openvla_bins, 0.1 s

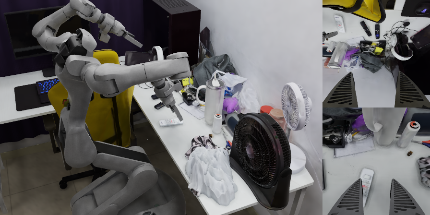R 87 39 1996, 37 64 67, 43 52 -74, 80. L -138 -369 2015, 71 35 61, -39 -52 76, 118. Camera 1252, 0 -83 -56

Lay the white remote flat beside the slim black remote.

121 131 135 126 134 132 174 128 128 128 128 128 128 251
